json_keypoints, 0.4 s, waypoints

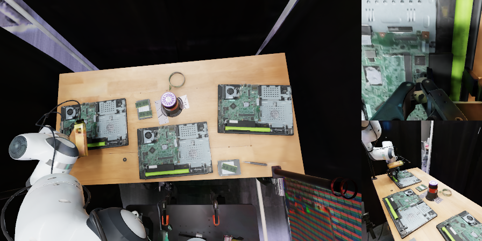R 391 591 31, 7 4 -100, -97 -24 -8, 46. Camera 424 58 861, 16 10 -98, 13 -99 -8
{"arm": {"points": [382.2, 586.5, 150.9, 422.7, 598.5, 34.0, 359.3, 583.0, 28.7]}}

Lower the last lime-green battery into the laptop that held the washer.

{"arm": {"points": [388.6, 570.1, 146.0, 421.1, 579.0, 28.2, 372.8, 566.3, 24.5]}}
